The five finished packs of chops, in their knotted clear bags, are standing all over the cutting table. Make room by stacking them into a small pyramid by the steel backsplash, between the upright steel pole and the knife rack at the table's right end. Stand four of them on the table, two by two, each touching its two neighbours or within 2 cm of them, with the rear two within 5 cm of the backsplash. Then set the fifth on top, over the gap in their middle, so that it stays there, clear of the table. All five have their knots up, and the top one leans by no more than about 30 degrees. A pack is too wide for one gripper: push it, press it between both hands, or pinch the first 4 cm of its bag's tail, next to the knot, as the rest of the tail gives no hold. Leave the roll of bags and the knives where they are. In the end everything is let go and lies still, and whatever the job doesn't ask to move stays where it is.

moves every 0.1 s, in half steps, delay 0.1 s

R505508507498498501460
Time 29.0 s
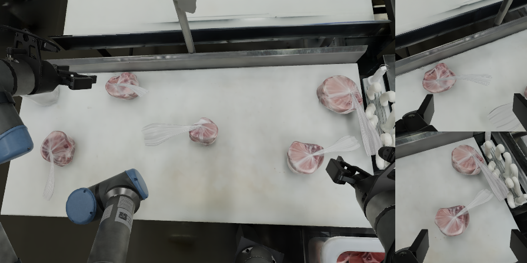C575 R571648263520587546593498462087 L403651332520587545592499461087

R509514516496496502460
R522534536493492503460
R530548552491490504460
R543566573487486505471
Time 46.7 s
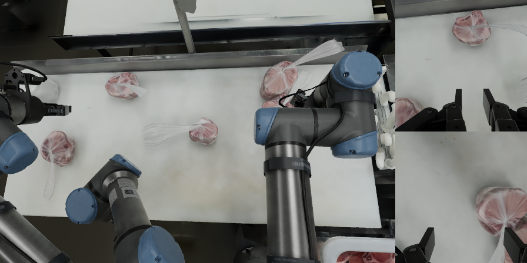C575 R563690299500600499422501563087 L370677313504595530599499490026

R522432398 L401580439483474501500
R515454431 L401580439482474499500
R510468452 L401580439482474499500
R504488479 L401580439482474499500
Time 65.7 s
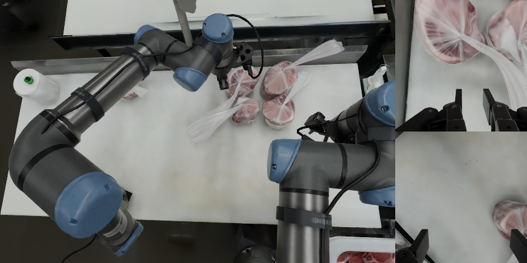C575 R567680283500600499422501563087 L495716354500600500504500400026

L481592553500518500500
L493616529500508500500
L508620508
L513604501
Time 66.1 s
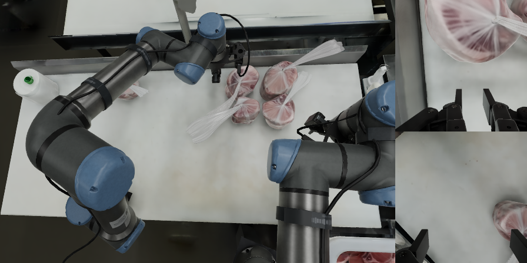C575 R567680283500600499422501563087 L492734361500600500496500400026

L523564497
L526536496
L527510497
L524506496
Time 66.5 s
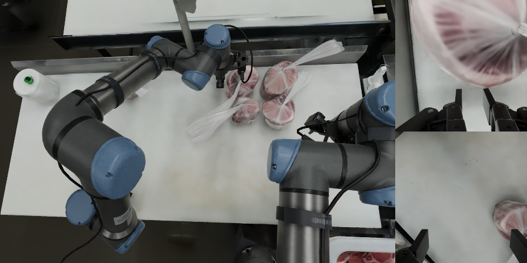C575 R567680283500600499422501563087 L496742361500600500496500400026

L523502497
L523502497
L514502498
L507504497
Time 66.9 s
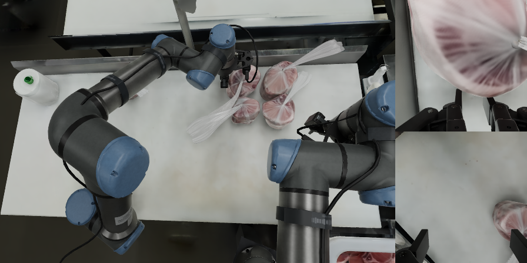C575 R567680283500600499422501563087 L500742361500600500496500400026

L501504497
L503504497
L501504497
L501504497
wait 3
L490496498
L480490498
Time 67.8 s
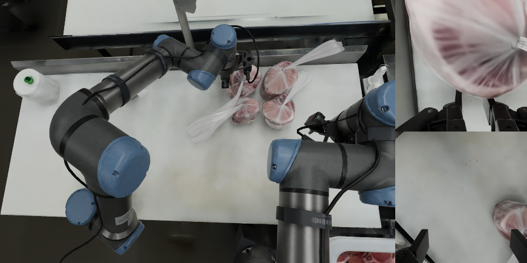C575 R567680283500600499422501563087 L500742360500600500496500400026

L452468490
L434450486
L418422469500496500500
L415408462500494500500
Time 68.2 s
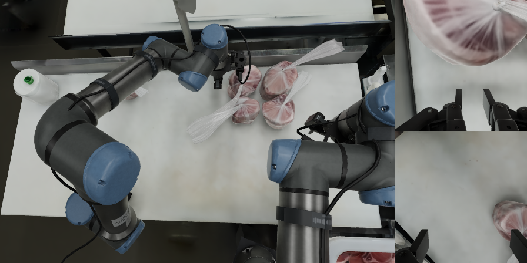C575 R567680283500600499422501563087 L490735357500600500497500400026

L410396455500472500500
L408400456502452499500
L399412466502422499500
L390426476500408500500
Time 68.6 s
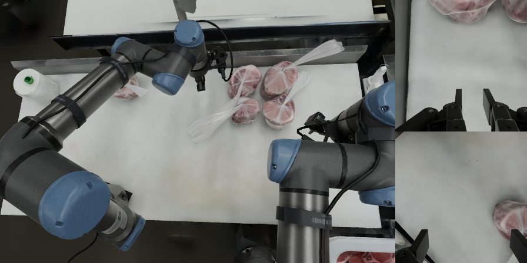C575 R567680283500600499422501563087 L473718349500600500523500403026

L380446492500398500500
L376458500500398500500
L374472509500398500500
L372478514500398500500
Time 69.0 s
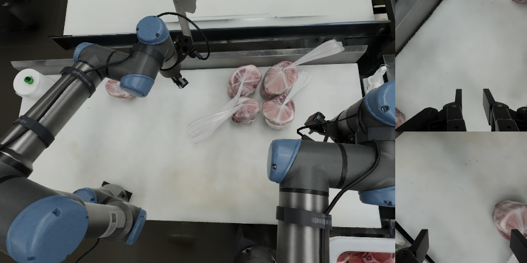C575 R567680283500600499422501563087 L451709348500600499578499437026

L371484519500400500500
L370488522501400502500
L370490522501398502500
L370492522501398502500
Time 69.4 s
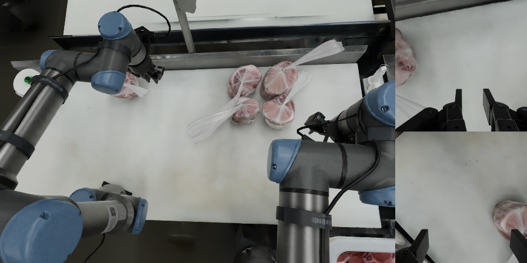C575 R567680283500600499422501563087 L428708352500600499600500497026

L370492522500398500500
L370494522500400500500
L372504521500398500500
L376514519500398500500
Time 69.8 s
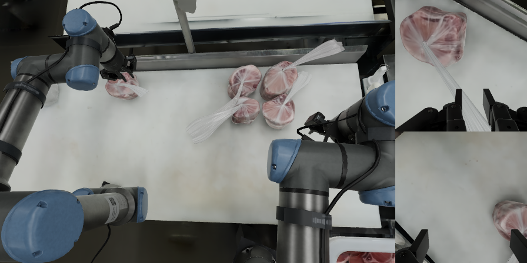C575 R567680283500600499422501563087 L404707356500600499581500558026

L398536516500410500500
L421552513500420500500
L457552507500446500500
L477538503500462500500
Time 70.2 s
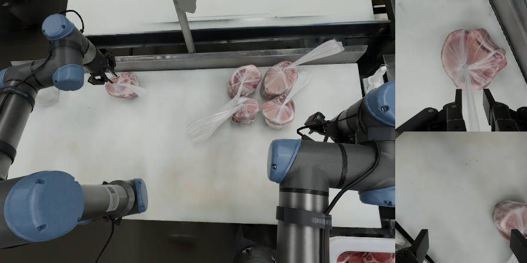C575 R567680283500600499422501563087 L389715358501600500541500591026

L496518500500484500500
L496508500500492500500
hold
hold
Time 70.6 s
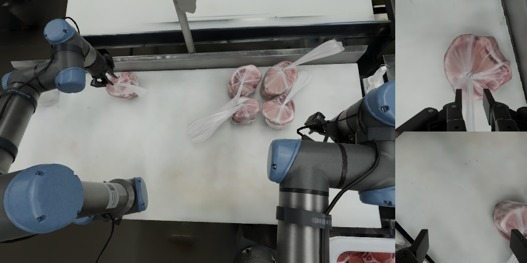C575 R567680283500600499422501563087 L389717358501600500535500594026

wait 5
L500512500
L500524500
L500544500
L498554501
L500546500
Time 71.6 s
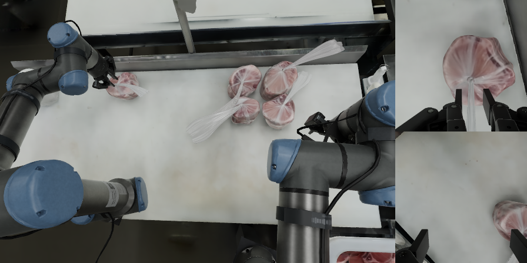C575 R567680283500600499422501563087 L389724358501600500535500594026

L499530498
L500512500
L500506500
L500500500501500502474
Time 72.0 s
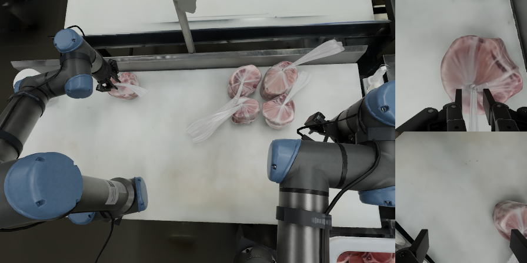C575 R567680283500600499422501563087 L388728358501600500535500594026

L500498500501500502474
L500498500500500500475
L502500499500500500487
L501500502500500500488
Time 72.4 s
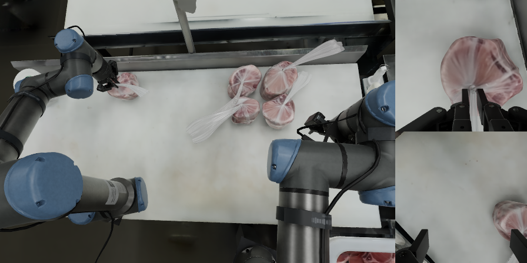C575 R567680283500600499422501563087 L388728358500600500535500594012

L501500502500500500488
hold
hold
hold
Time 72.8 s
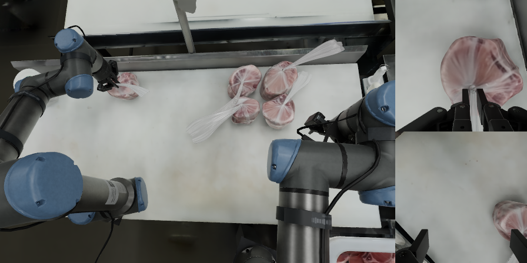C575 R567680283500600499422501563087 L389728358500600500535500594012

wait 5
L500486500
L500474500
L518448492
L537432485
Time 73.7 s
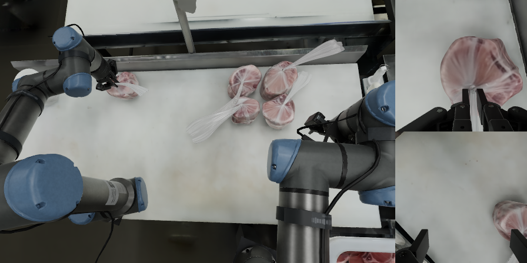C575 R567680283500600499422501563087 L389724358500600499535501594012

L580424469
L607430460
L628444449503502501490
L630452448
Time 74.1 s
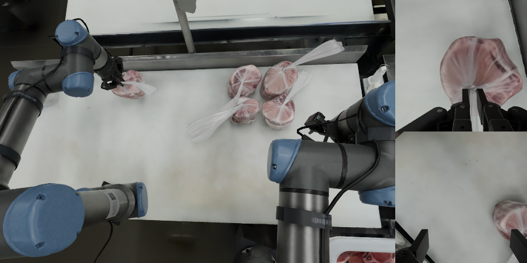C575 R567680283500600499422501563087 L409710350500600500535500594012

L634462446500504500490
L636466448
L638468451500504500490
L639468453
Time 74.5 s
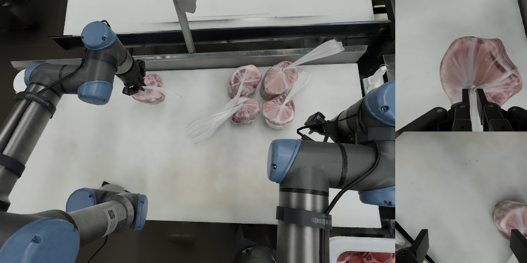C575 R567680283500600499422501563087 L431705341500600499537501593012

L640468461502504499490
L640470468500504500490
L643470475
L645470479500504500490
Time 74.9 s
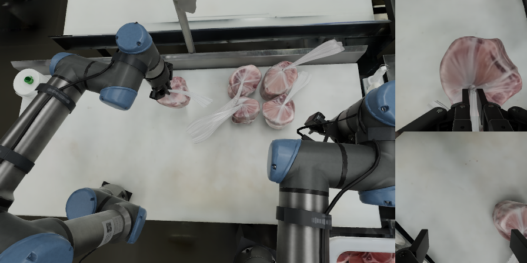C575 R567680283500600499422501563087 L457699335500600500539500592012

L644468486
L645468489500504500490
L644470498
L646470502500504500490
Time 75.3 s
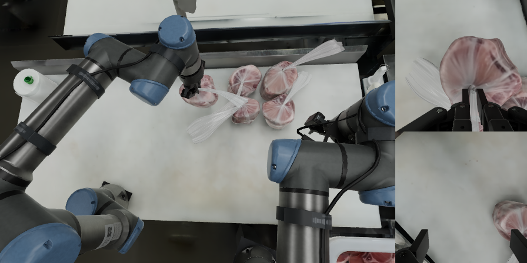C575 R567680283500600499422501563087 L483693334500600500541500591012

L645472509
L645474511500504500490
L645482511
L647488510
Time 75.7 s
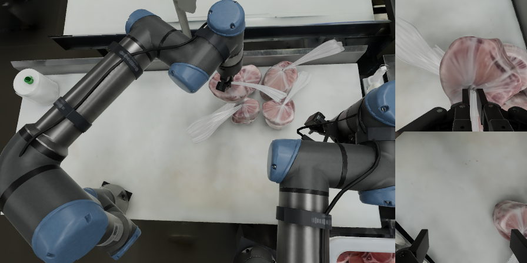C575 R567680283500600499422501563087 L510689336500600500543500590012

L627506508
L610520508
L564532502
L535532501
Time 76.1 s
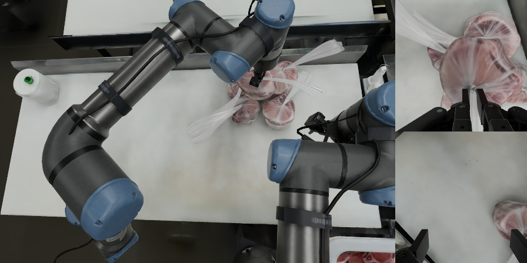C575 R567680283500600499422501563087 L530691338500600500543500590012

L507522497
L506510500
L502500499
hold
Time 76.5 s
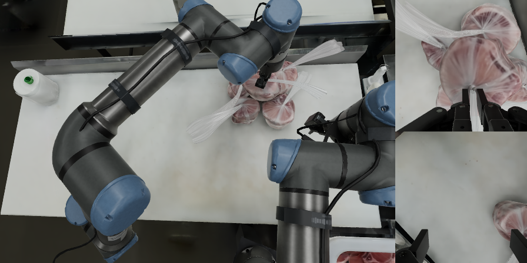C575 R567680283500600499422501563087 L531694338500600500543500590012

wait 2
L501510497494502496490
L501524497489502494490
L500538500486502493490
L499542503490502496490
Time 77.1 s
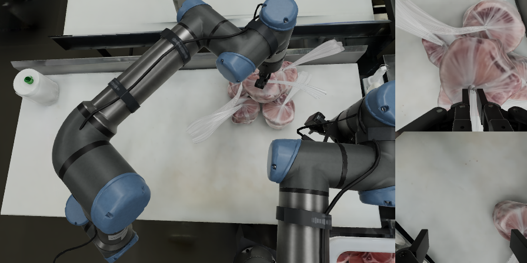C575 R567680283500600499422501563087 L531697337503600494544504590012

L499536503495500498490
L498528501
L498516501
L498508501
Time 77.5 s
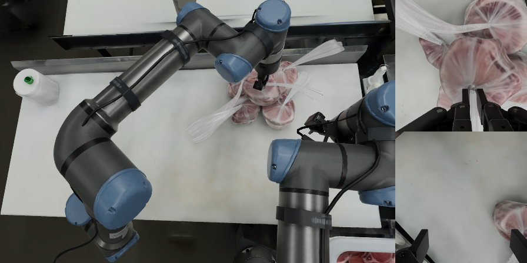C575 R567680283500600499422501563087 L531703337504600492544506590012

hold
hold
L501500502500500500514
L500500500500500500514
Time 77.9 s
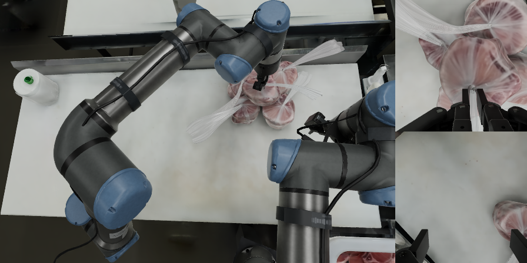C575 R567680283500600499422501563087 L531703337504600492544506590012

L500500500500500500514
L500502500500500500506
hold
hold
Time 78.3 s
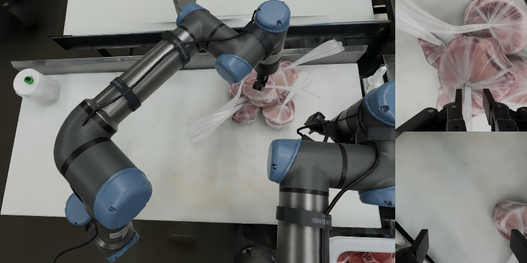C575 R567680283500600499422501563087 L531703338504600492544505590026

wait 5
L500488500
L500474500
L497438499500500500540
L497410499500500500540
L479390487504500500540
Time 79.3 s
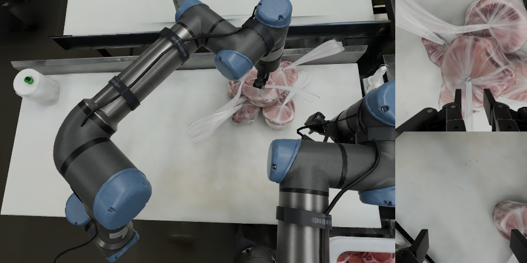C575 R567680283500600499422501563087 L531694337504600492544506590041

L461392475508500503540
L438412461511500506533
L431432453511500506520
L441458462508500503507
